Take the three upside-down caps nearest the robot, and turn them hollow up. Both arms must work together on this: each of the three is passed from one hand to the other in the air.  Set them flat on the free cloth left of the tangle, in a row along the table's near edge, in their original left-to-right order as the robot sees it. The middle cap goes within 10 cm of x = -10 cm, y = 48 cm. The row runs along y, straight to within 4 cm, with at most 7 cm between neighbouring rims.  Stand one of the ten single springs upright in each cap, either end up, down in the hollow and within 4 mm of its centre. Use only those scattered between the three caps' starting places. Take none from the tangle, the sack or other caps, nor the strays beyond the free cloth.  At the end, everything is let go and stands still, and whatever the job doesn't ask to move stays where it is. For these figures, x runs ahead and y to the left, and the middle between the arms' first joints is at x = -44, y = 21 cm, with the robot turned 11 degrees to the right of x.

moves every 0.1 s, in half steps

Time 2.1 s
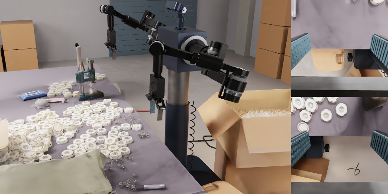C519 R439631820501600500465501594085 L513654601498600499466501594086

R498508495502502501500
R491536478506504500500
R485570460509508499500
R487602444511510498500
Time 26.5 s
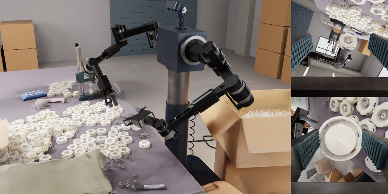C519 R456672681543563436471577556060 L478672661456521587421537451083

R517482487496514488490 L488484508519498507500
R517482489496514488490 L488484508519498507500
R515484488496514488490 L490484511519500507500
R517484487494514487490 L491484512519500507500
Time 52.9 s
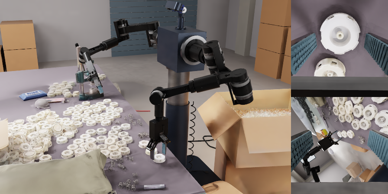C519 R431652705538553424517577562079 L517712608500600500425500434076

L500494500500500500507
L500484500500500500506
L500476500500500500506
L500474500500500500505
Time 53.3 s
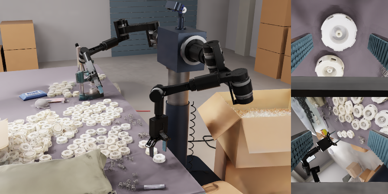C519 R431652705538553424517577562079 L517708608500600500425500433082

L500472500500500500460
L498472499500500500460
L499472497500500500465
L501472498498502499485
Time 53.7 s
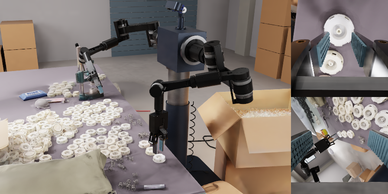C519 R431652705538553424517577562079 L517702608500600500425500433035

L500476500
L499488502500500500505
L500496500
hold
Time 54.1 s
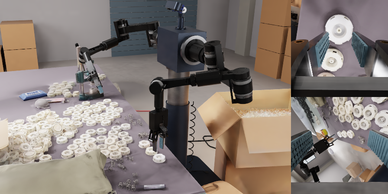C519 R431652705538553424517577562079 L517699608500600500425500434037

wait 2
L497502503
L491502507
L483504517
L475508527
L467508537
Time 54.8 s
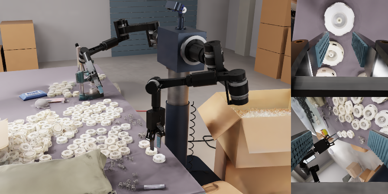C519 R431652705538553424517577562079 L513700612500600500425500434037

L461510547501502498500
L455510558
L453510570501502498500
L451510580
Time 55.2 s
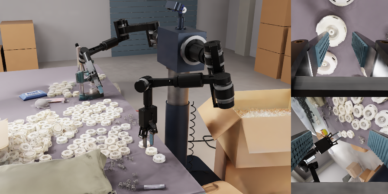C519 R431652705538553424517577562079 L503702626502600500425501434037

L452510591
L454508602501502498500
L458506613
L465504619
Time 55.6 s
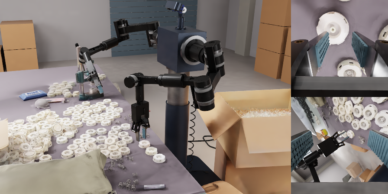C519 R431652705538553424517577562079 L493704648503600501425502434037

L471500626
L478498630
L488496630
L495492628
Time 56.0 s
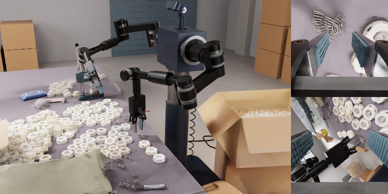C519 R431652705538553424517577562079 L489703675503600501425502434037

L503490625499502502500
L510488619
L516488608
L516488595499502502500
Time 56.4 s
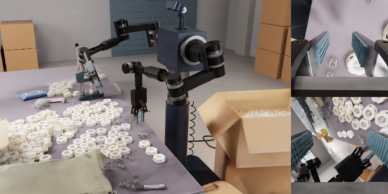C519 R431652705538553424517577562079 L491701699502600500425501434037

L517488581
L518488566
L512492547501500503500
L507496526
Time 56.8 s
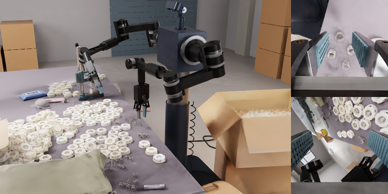C519 R431652705538553424517577562079 L494699710500600500425500434037

L503498510
hold
hold
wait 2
L497512501
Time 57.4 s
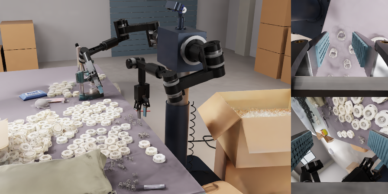C519 R431652705538553424517577562079 L494699711500600500425500434037

L495524502
L494526504
L494526504
L494526504
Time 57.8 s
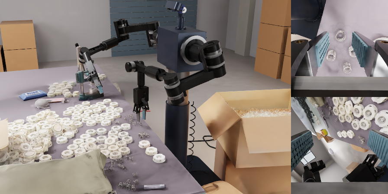C519 R431652705538553424517577562079 L493705712500600500425500434037

L493528502
L496518500
L499516502500500500493
L502520501500500500493
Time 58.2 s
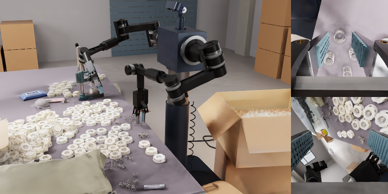C519 R431652705538553424517577562079 L492709712500600500425500434036

L500514500500500500477
L500506500500500500483
L500502500500500500491
hold
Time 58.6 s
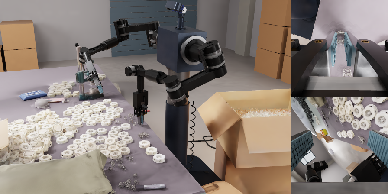C519 R431652705538553424517577562079 L492711712500600500425500434012

hold
hold
L500490500
L500476500
L498472499
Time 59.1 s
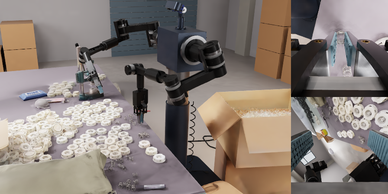C519 R431652705538553424517577562079 L492708712500600500425500434012

L498472499
L500472500
L500472500
L498472499
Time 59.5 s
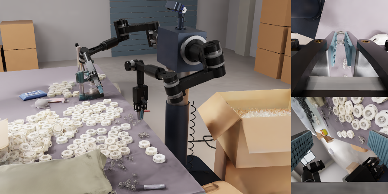C519 R431652705538553424517577562079 L492702713500600500425500434012

L500474500
L500486500
hold
hold
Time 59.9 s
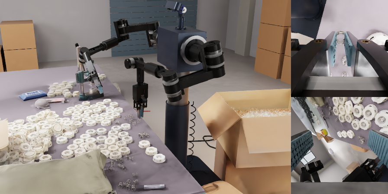C519 R431652705538553424517577562079 L492699713500600500425500434012

hold
L498500493
L493502472
L488506446
L484508422
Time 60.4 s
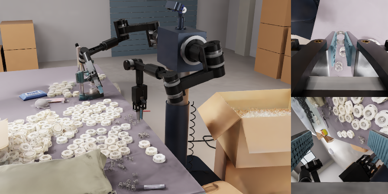C519 R431652705538553424517577562079 L490700704500600500425500434012

L485508403499500497500
L488508389
L494506378
L501502375
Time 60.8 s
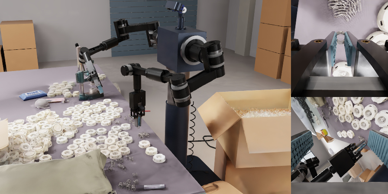C519 R431652705538553424517577562079 L489701680501600499424501435012

L510500376
L515498380
L523494391
L527494403
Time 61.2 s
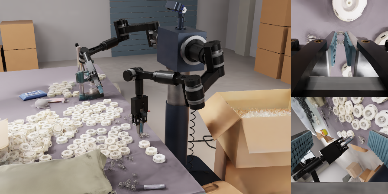C519 R431652705538553424517577562079 L493701656501600499425501434012

L525494420
L524494436
L519494454
L512496474
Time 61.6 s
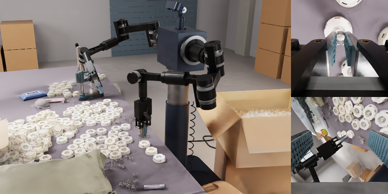C519 R431652705538553424517577562079 L498699644501600499425501434012

L505498491
hold
hold
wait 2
L499512504
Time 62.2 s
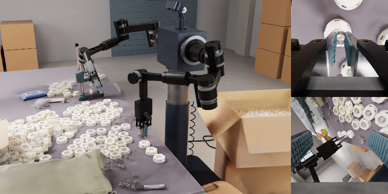C519 R431652705538553424517577562080 L498699644501600500425501434012

L500532511
L503536514
L504518508
hold
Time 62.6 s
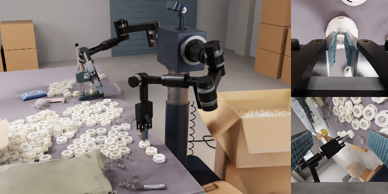C519 R431652705538553424517577562080 L499704646501600500425501434012

hold
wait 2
L499504497
L495510496
L497516497
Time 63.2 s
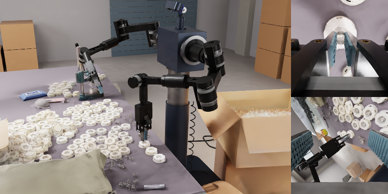C519 R431652705538553424517577562080 L498706646501600500425501434012

L500518500
L502512501
L500508500
L500508500
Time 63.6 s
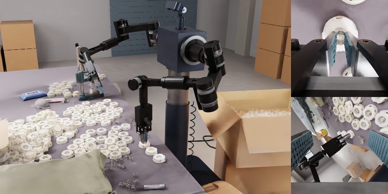C519 R431652705538553424517577562080 L498708646501600500425501434012

L500504500501500503526
L500500500501500503526
L500500500500500500519
hold
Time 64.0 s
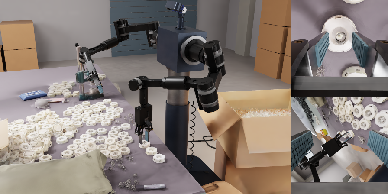C519 R431652705538553424517577562080 L498709646500600500425500434037

hold
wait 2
L500488500
L500476500
L500472500
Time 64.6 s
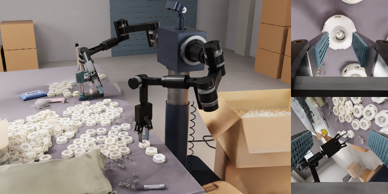C519 R431652705538553424517577562080 L498706646500600500425500434037

L500472500
L500472500
L500484500
L500496500
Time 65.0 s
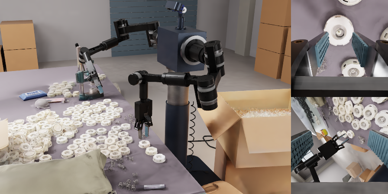C519 R431652705538553424517577562080 L498701646500600500425500434037

hold
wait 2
L498506499
L497520501
L497522501
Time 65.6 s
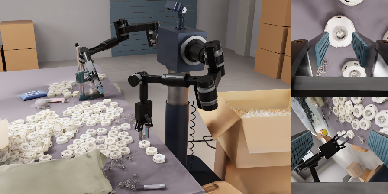C519 R431652705538553424517577562080 L498703646500600500425500434037

L500510500
hold
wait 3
L499510502
L498518499
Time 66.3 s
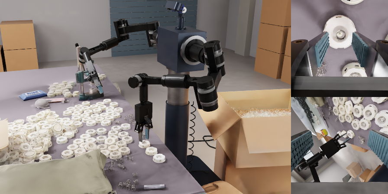C519 R431652705538553424517577562080 L498706646500600500425500434037

L498512499
L500512500500500500493
L500514500500500500493
L500512500500500500494
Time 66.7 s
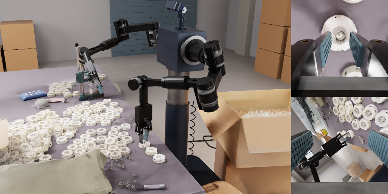C519 R431652705538553424517577562080 L498708646500600500425500434029

L500508500500500500483
L500504500500500500483
L500502500500500500490
hold
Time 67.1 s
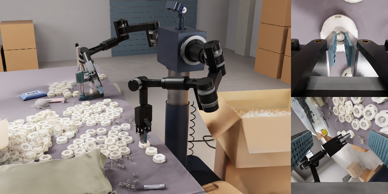C519 R431652705538553424517577562080 L498709646500600500425500434012

hold
hold
L504488500
L507476498
L504482500
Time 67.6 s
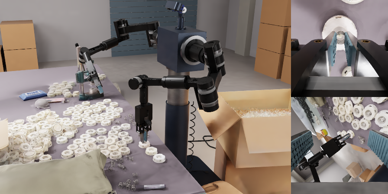C519 R431652705538553424517577562080 L498707646500600500425500434013

L503496499
L501504498
L500504500
L500504500
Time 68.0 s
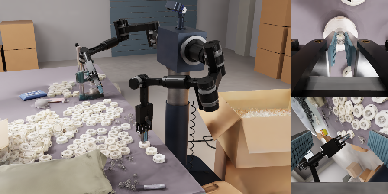C519 R431652705538553424517577562080 L499707645500600500425500434013

L500504500
L500504500
L500506500
L500506500
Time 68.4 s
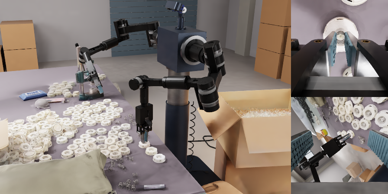C519 R431652705538553424517577562080 L499708645500600500425500434013

L500504500
L500504500
hold
L500504500
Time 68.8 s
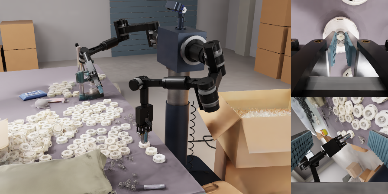C519 R431652705538553424517577562080 L499709645500600500425500434013

hold
hold
hold
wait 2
L500500500500500500526
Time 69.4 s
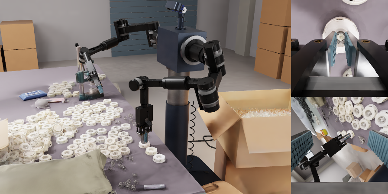C519 R431652705538553424517577562080 L499709645500600500425500434016

L500500500500500500526
L500500500500500500518
hold
hold
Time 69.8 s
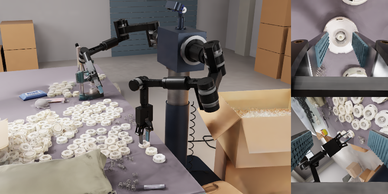C519 R431652705538553424517577562080 L499709645500600500425500434037

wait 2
L500488500
L500476500
L499474497
L500472500
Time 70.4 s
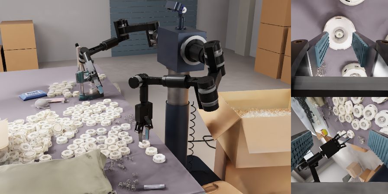C519 R431652705538553424517577562080 L498705645500600500425500434037

L500472500
L500480500
L500492500
hold
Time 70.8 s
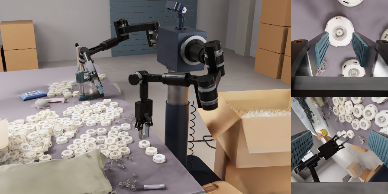C519 R431652705538553424517577562080 L498701645500600500425500434037

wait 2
L499502504
L490504516
L480506531500498500500
L474508548500496500500
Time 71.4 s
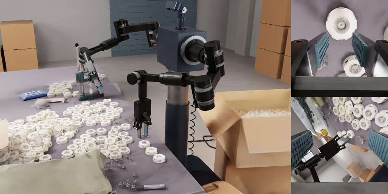C519 R431652705538553424517577562080 L495702650500600500426500433037

L469508565499496497500
L466508581499496497500
L467508596500496500500
L471508609500496500500
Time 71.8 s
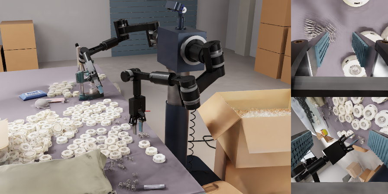C519 R431652705538553424517577562080 L488704668501600500429501429037

L477506620500494500500
L485502627500494500500
L494498632500496500500
L502494633502496501500
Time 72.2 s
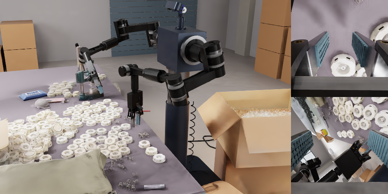C519 R431652705538553424517577562080 L485704695501600500434501425037

L511490626502496501500
L518490613499496502500
L520490601499496502500
L520490584502496501500
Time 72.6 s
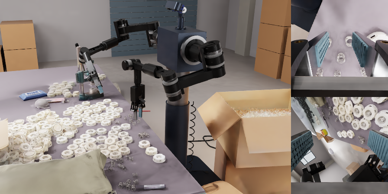C519 R431652705538553424517577562080 L489702718500600500437500422037

L518490560
L513494535
L504498512
hold
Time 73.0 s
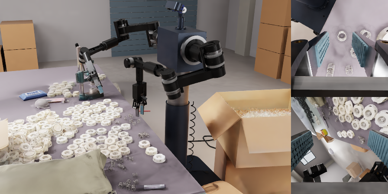C519 R431652705538553424517577562080 L491701724500600501437501422037

hold
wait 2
L496512500
L493524502
L492526504
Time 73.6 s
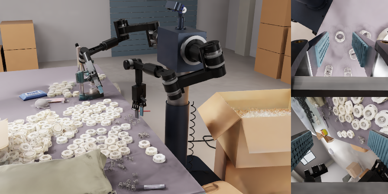C519 R431652705538553424517577562080 L490704724500600500438500422037

L492526504
L493526502
L496516500
L497514501500500500493
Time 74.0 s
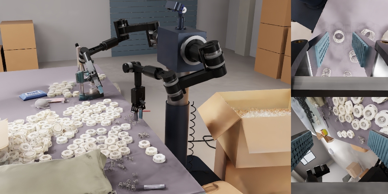C519 R431652705538553424517577562080 L488709724500600500438500422037

L499518502500500500493
L502512501500500500477
L500504500500500500483
L500502500500500500490
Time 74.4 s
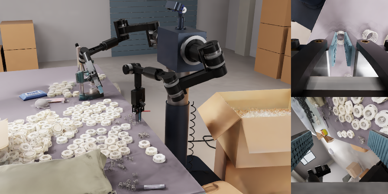C519 R431652705538553424517577562080 L488711724500600500438500422012

hold
hold
hold
L500488500
L500476500
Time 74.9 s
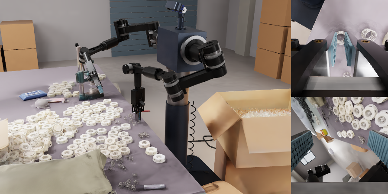C519 R431652705538553424517577562080 L488709724500600500438500422012

L498472499
L500472500
L498478499
L498478499
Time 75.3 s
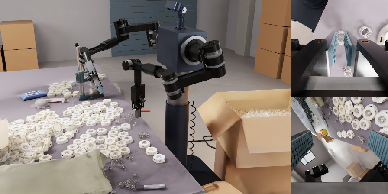C519 R431652705538553424517577562080 L488704724500600500437500422012

L500474500
L500472500
L500472500
L500476500
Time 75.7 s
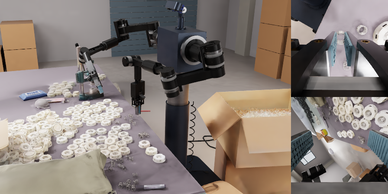C519 R431652705538553424517577562080 L488698724500600500437500422012

L498488499
hold
hold
hold
L500502496
